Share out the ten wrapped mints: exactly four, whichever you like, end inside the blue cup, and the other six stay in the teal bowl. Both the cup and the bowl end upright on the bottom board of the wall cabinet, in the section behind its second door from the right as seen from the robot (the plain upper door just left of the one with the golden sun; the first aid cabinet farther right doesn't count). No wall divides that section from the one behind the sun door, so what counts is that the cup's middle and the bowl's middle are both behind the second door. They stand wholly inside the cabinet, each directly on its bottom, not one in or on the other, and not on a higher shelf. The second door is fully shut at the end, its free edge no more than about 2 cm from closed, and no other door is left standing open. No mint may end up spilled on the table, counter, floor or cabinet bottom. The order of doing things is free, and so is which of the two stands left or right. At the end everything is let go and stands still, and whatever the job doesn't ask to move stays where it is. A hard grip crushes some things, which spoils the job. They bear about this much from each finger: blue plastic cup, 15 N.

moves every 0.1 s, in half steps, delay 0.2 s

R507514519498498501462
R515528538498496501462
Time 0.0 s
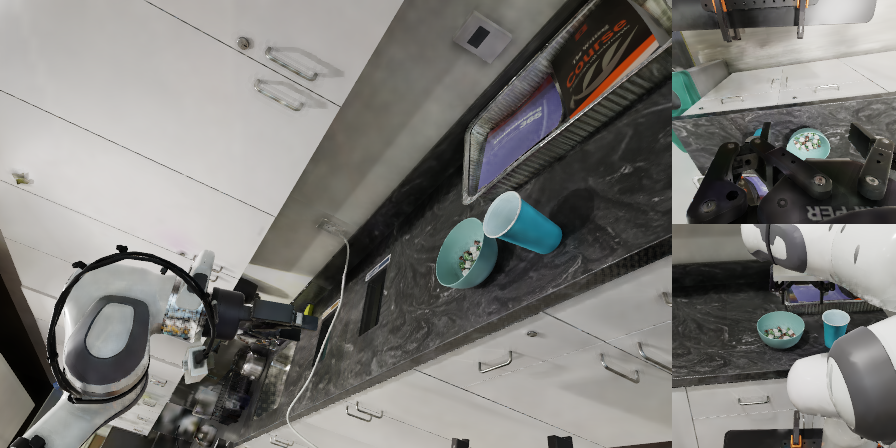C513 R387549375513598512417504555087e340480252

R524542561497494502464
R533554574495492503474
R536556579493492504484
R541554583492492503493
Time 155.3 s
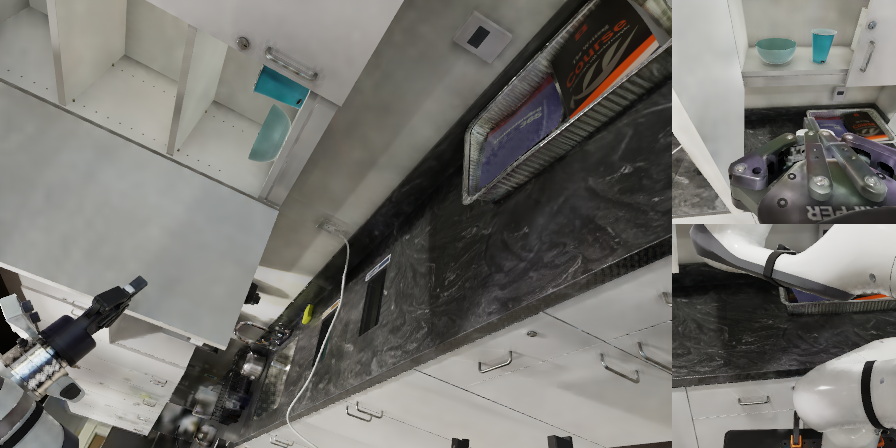C513 R351475403545536582588500452000e361483242

R427488478499516503500
R412488485499520503500
R426488495499518503500
R425486512499520503500
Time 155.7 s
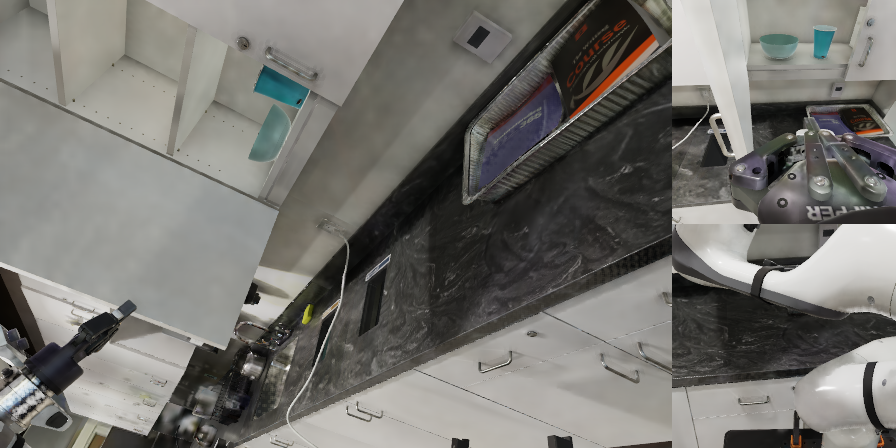C513 R341476397547537580587499450000e359484241

R423486525500524504500
R412486532500528504500
R425486531500524504500
R422486537499524506500
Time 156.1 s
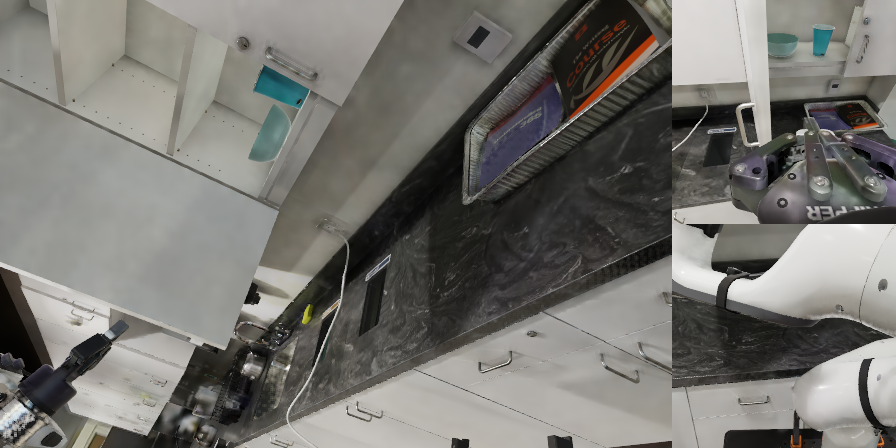C513 R330476396552536577583498445000e353482245

R420486539500526507500
R410484541500528507500
R423484535502524506500
R447484555502522506500
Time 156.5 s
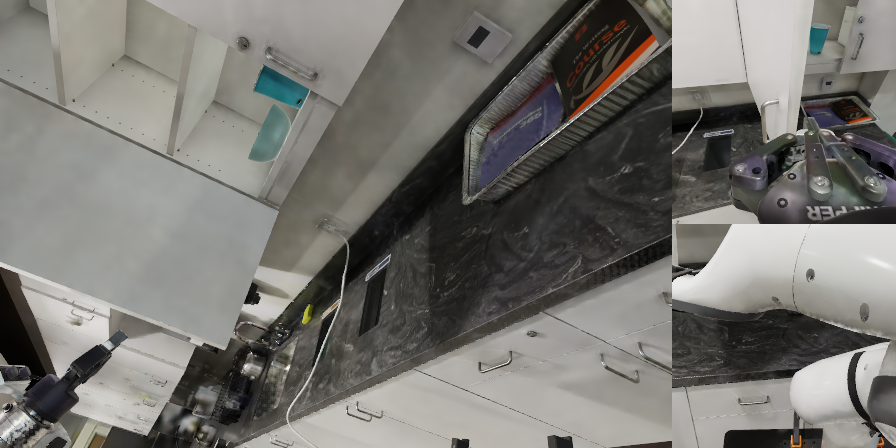C513 R320476399558536573579498438000e345477253

R472482575501518509500
R487480588503518508500
R514478590503514508500
R537476585503512505500
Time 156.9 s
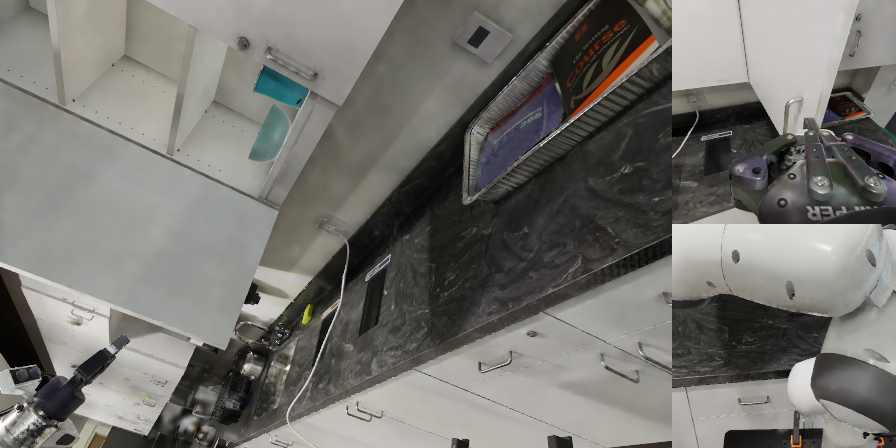C513 R311477407564537567573497432000e335473266

R544474569505508504500
R551474539508504505500
R559474515509502504500
R573476492508502502500
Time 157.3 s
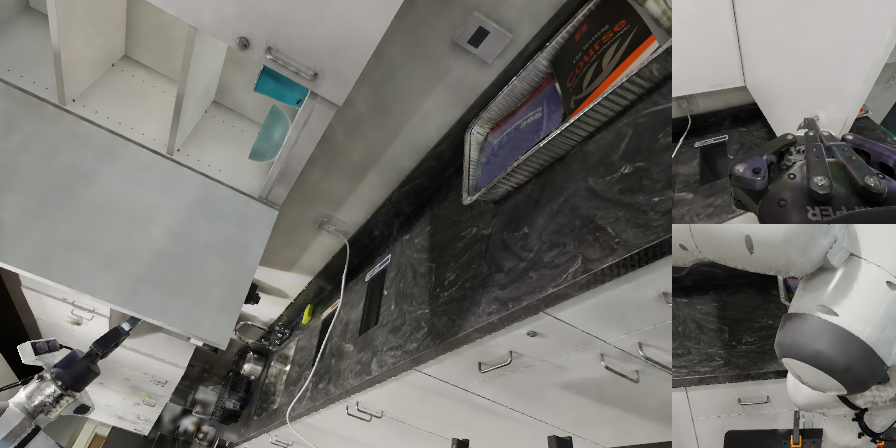C513 R317477419567539563570496428000e334470275

R583480478507500500500
R587482469508498497500
R597482467507500496500
R603482468506500494500
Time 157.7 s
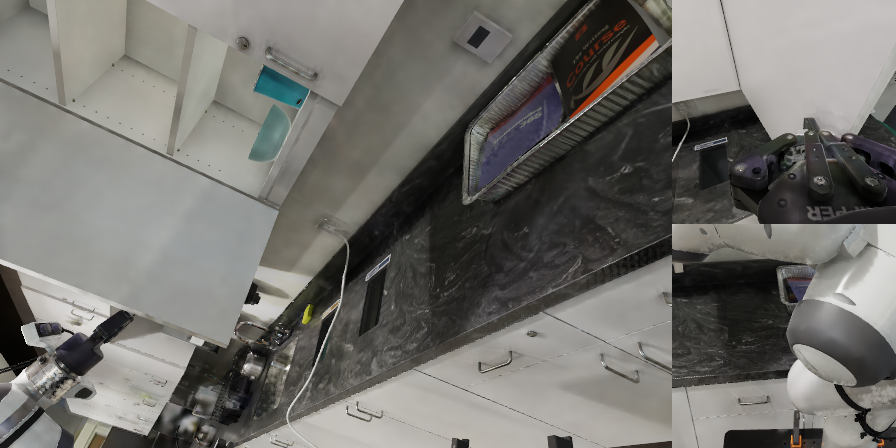C513 R326476420565541564570499428000e338469273

R604484470506500494500
R582486476506498494500
R583486481506498494500
R583488485506498494500
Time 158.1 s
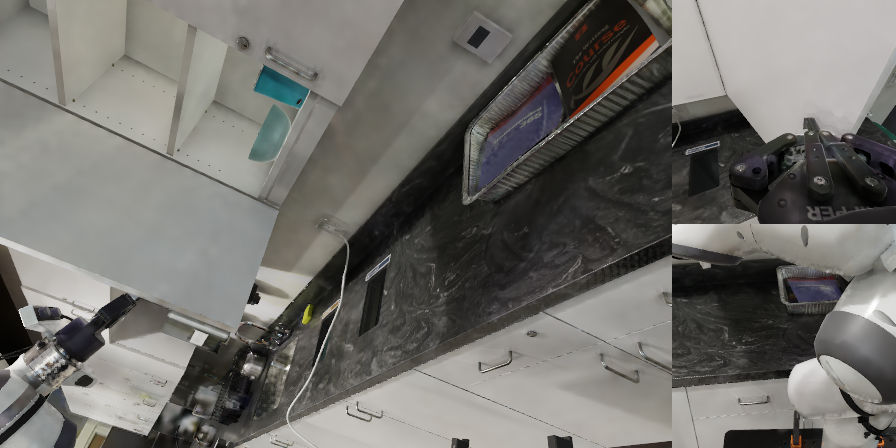C513 R340476416565541564570500429000e341471265

R591488487506498494500
R576488490506498494500
R581488494504498495500
R583490497504498495500
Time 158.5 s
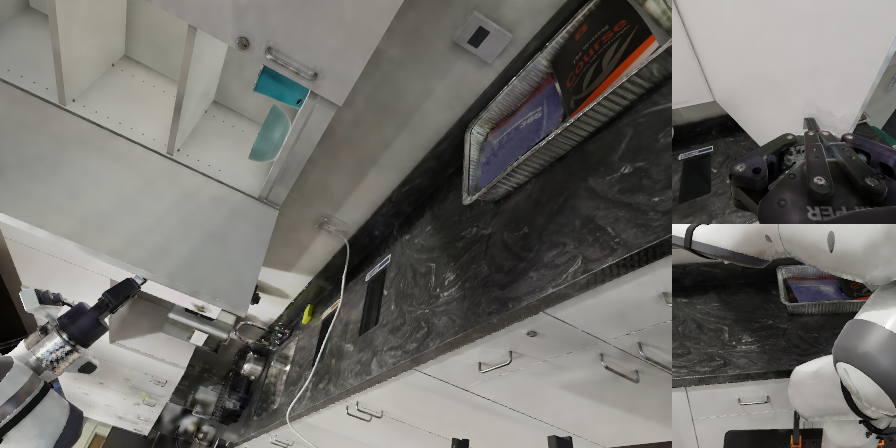C513 R353475415564540565571500430000e344473260

R590490500504498495500
R575490500504498495500
R579492505
R581492508
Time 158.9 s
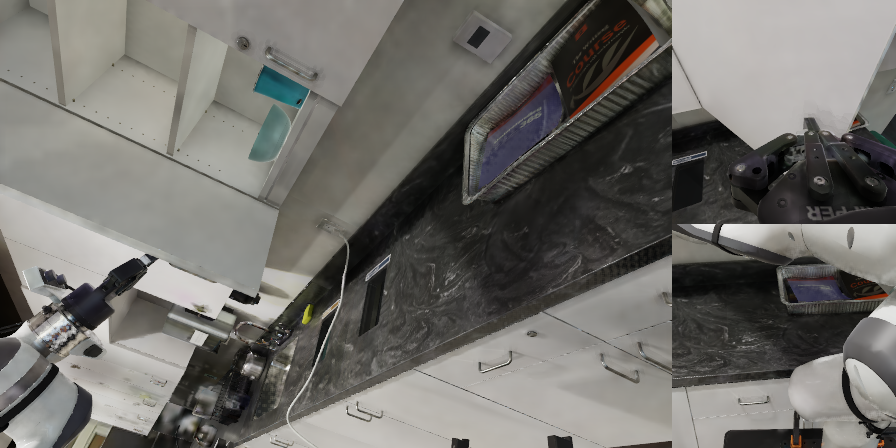C513 R365475415563540566572501431000e346474257

R587492514
R574492512501498494500
R578492519
R583490526
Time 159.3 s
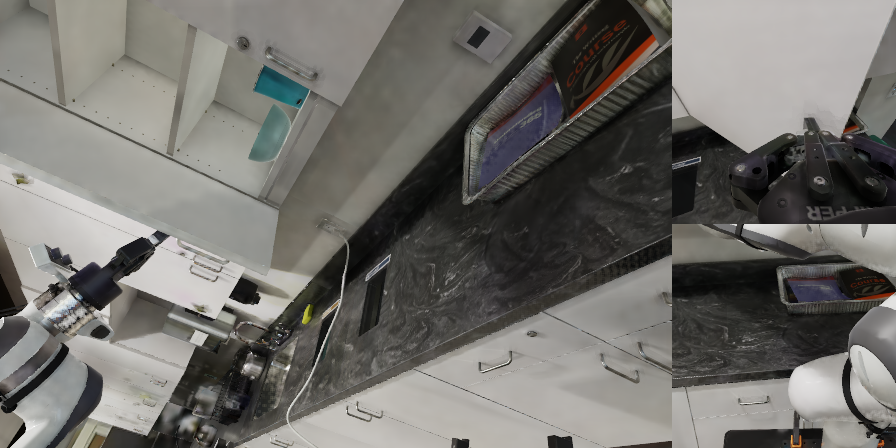C513 R377475416563539567573502431000e348474256

R591492532
R579492531500500496500
R581494539
R583494545500498496500
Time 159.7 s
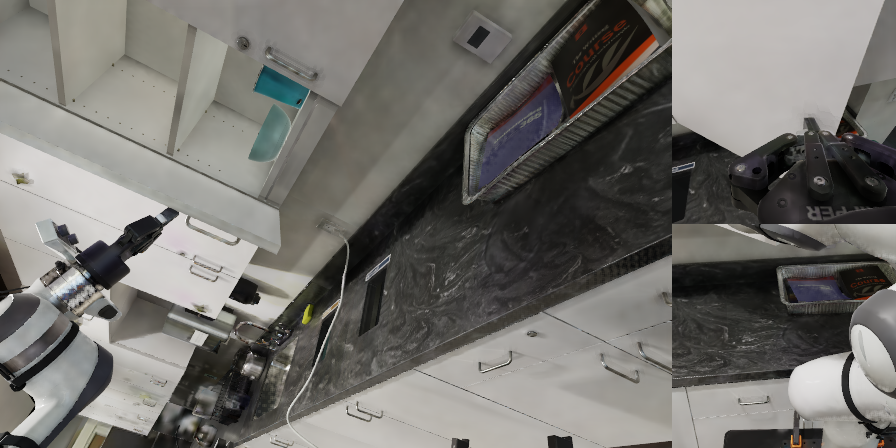C513 R386475417562539568574502432000e350473257

R589492550
R577492546
R578490552
R579488561500500496500
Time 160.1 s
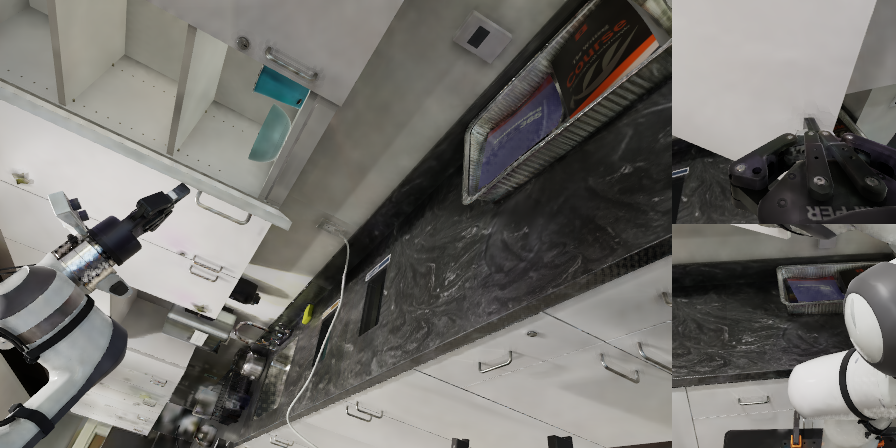C513 R399475421561539569575502433000e351470261

R586486569
R573488563
R576488568498498494500
R576488575498498494500
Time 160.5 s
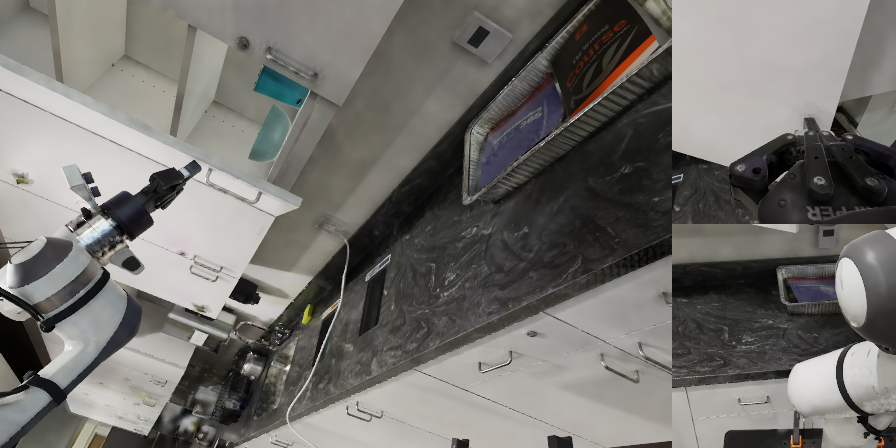C513 R408476425560539570575502434000e353467267

R582488581
R569490572
R571492578500498496500
R571492583
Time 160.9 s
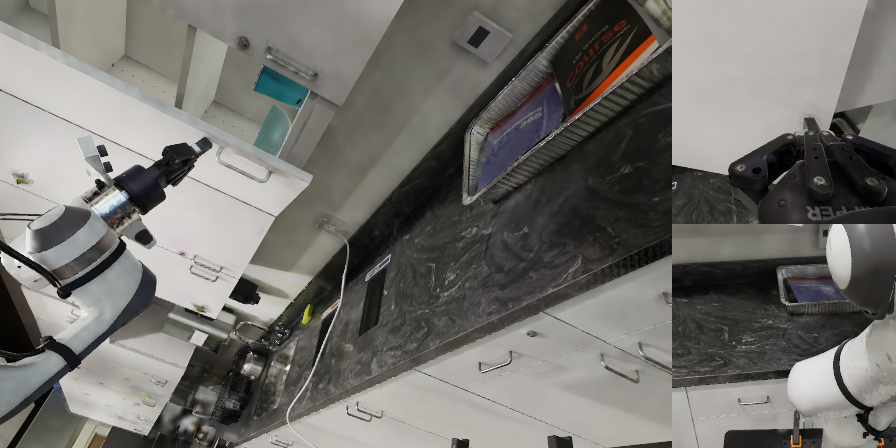C513 R418475432560539570576502435000e356463275

R577492591
R566492582
R564492587498498494500
R564494594498498494500
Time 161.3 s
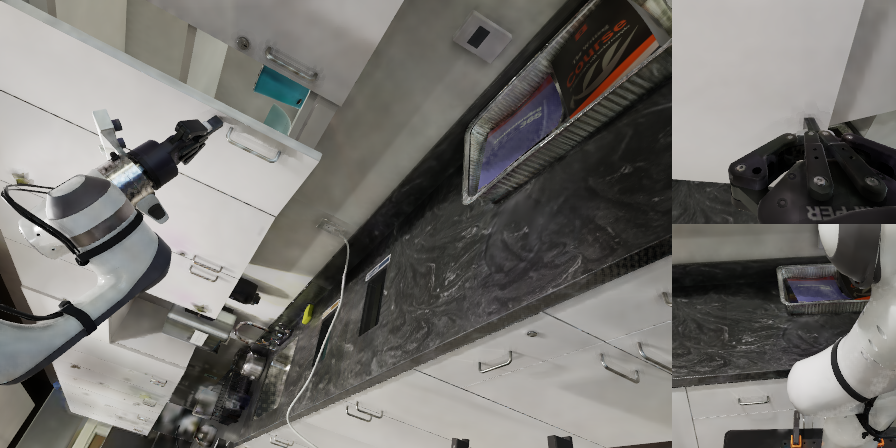C513 R428475441559539571576502436000e361460285

R569494601498498494500
R557496590
R552496590
R546496584
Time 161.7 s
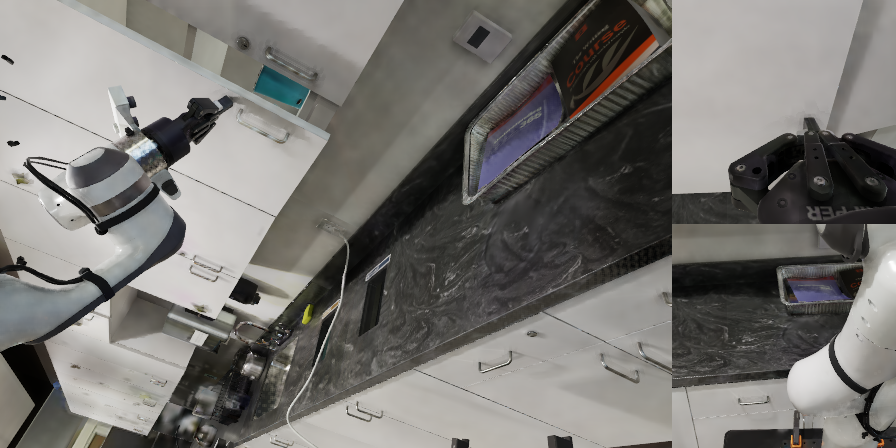C513 R436475450559538571577501436000e366459295

R541496580
R535498575499498498500
R527498561
R523500554
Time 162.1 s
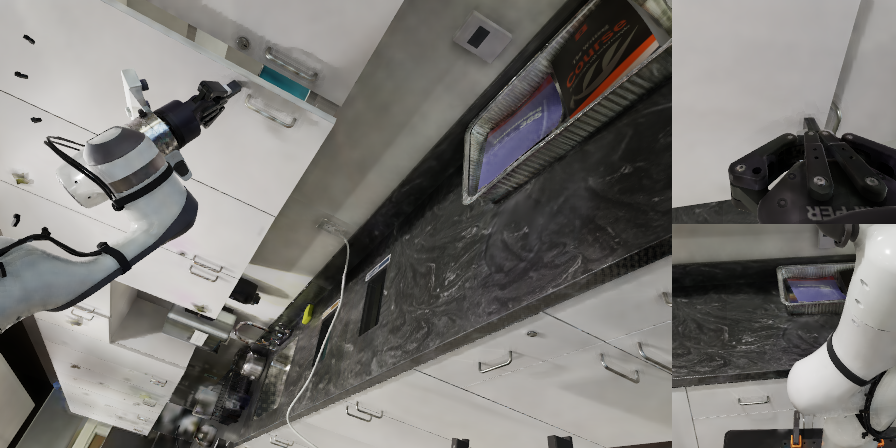C513 R442474458559538571577500436000e370459304

R518500550
R515500547
R514502545
R514502545
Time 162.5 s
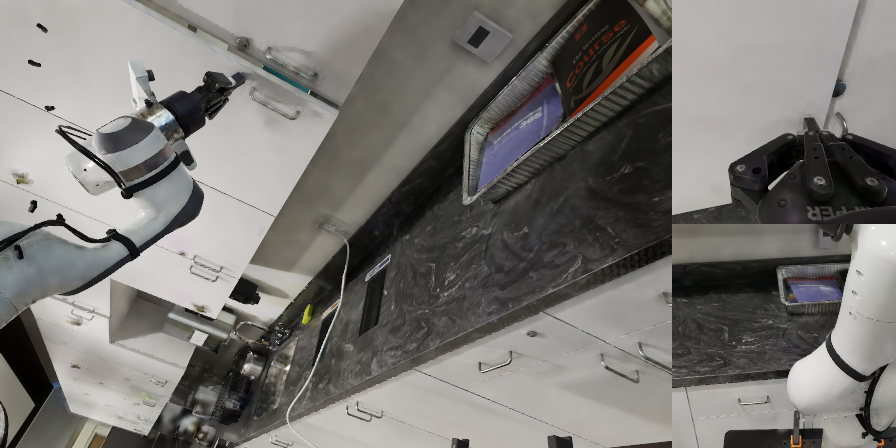C513 R445474463559538572577500437000e372459309

R514504545
R513504544
R512504537
R509504532
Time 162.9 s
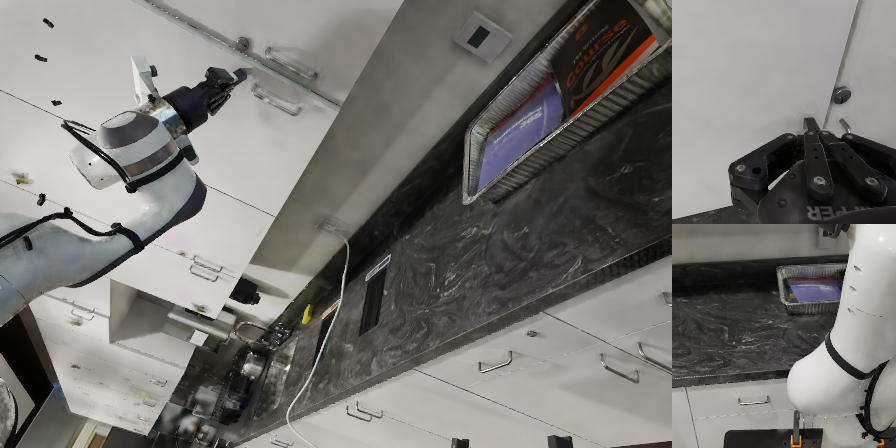C513 R447474465558538572577500437000e373460312

R505504527
R504504526
R503506524
R502506522
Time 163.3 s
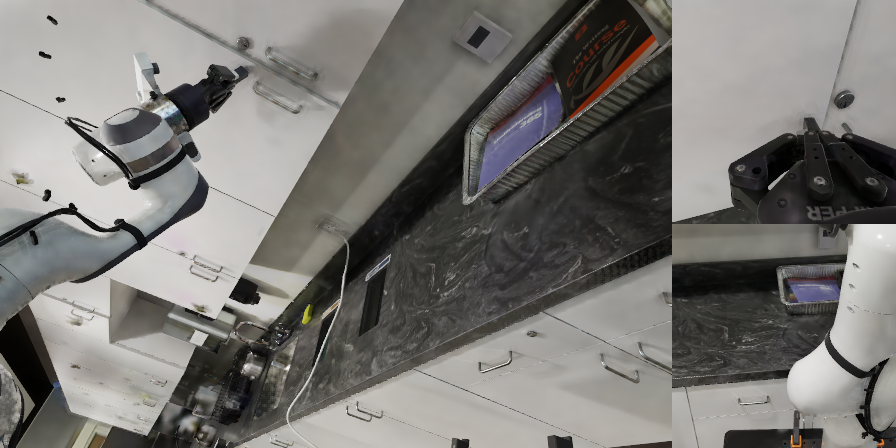C513 R448474467559538572577500437000e374460314

R499506517
R498502511
R495500508
R495500508
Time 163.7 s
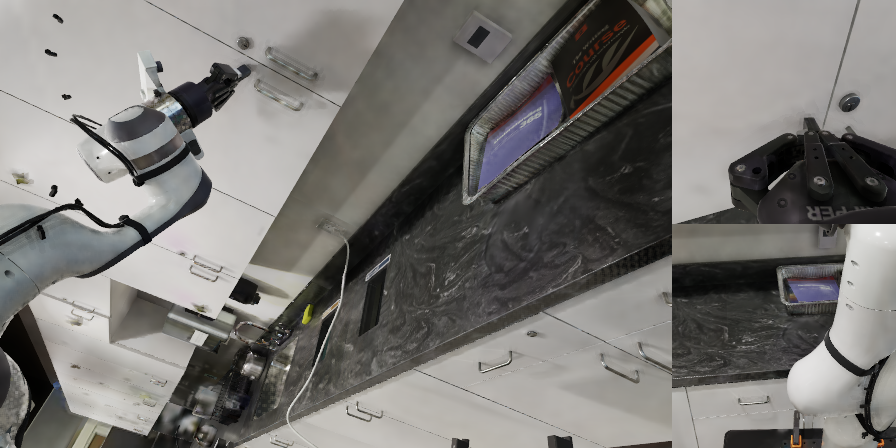C513 R448474469559538572578500437000e374461315

R495500508
R495500508
R495500508
R495500508
R495500508
R495500508
R495502508
R495500508
R485496488
R475492468
R463484445500500500540
R453480426500500500540
R451482415498500501540
R453490414498500501540
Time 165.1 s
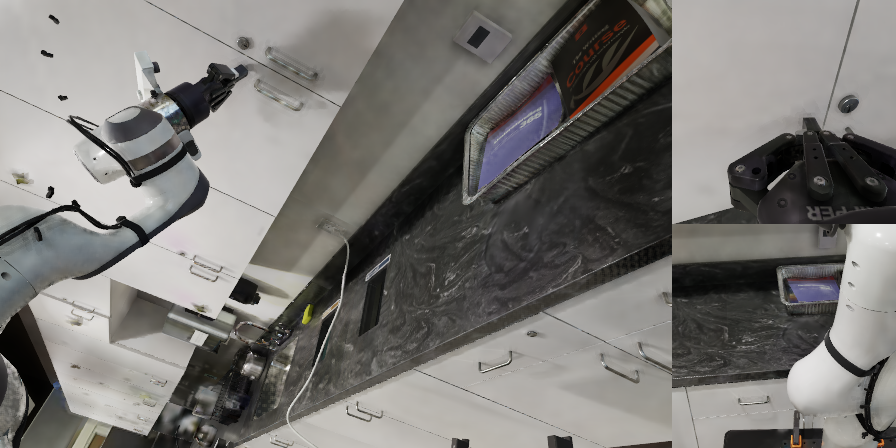C513 R447472468558537572578500437006e374460314

R457498421497502502540
R463506431495502503540
R469508439495502503540
R473510446495502503540
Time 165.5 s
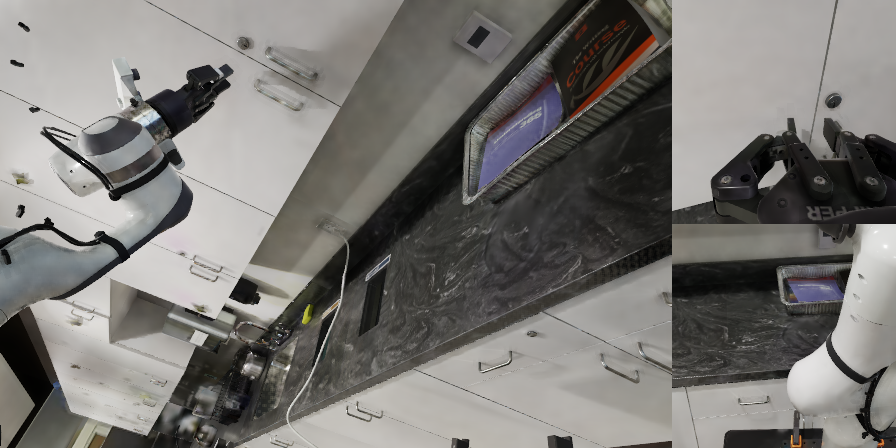C513 R443468461558535573578501438038e371459307

R475512449494504502532
R476512451494504502523
R476512451494504502514
R477510453494504502505
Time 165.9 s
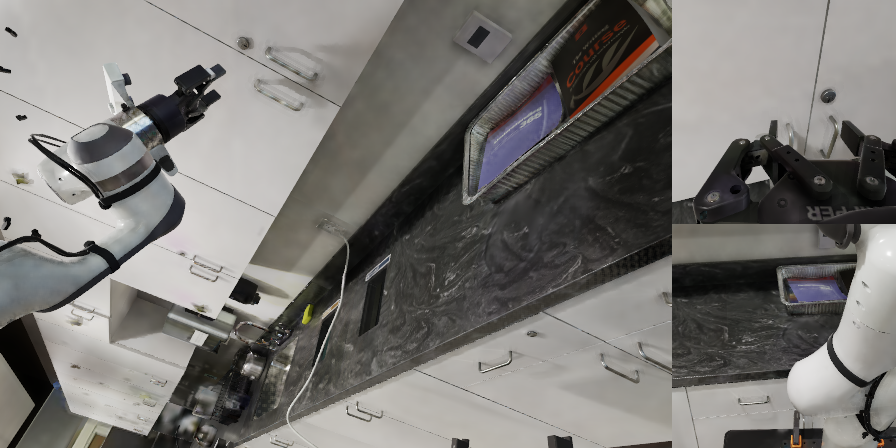C513 R441467457558535574579501438074e369459302

R481510458494504502500
R483512461495504503500
R484514467495502503500
R485516469495502503500
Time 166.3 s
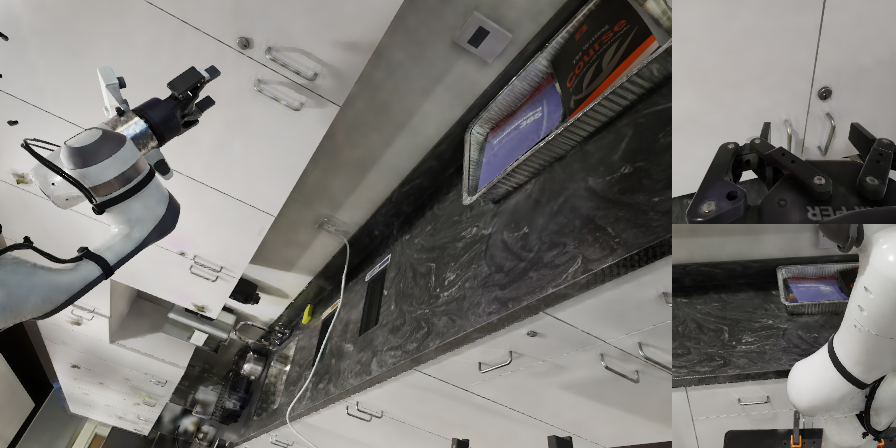C513 R439466454558536573578501438088e368459300

R486516471495502503500
R487516473
R488512474
R493506481
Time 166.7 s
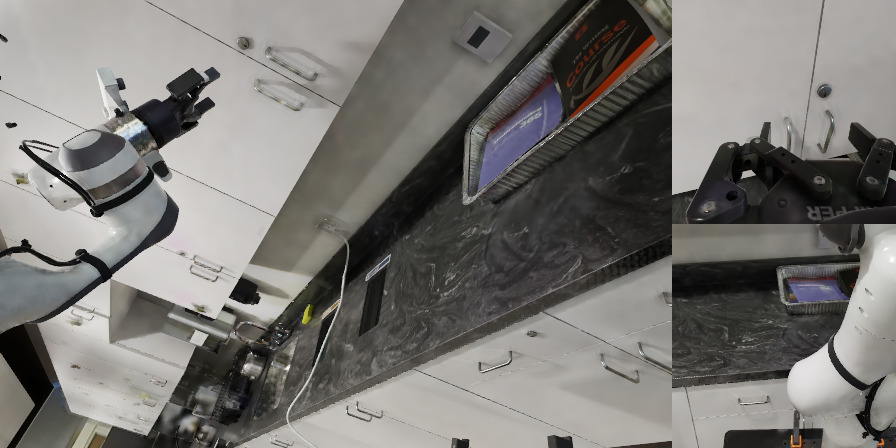C513 R438467453558536573578501438088e367459298

R497504488
R500502496
hold
R503500505
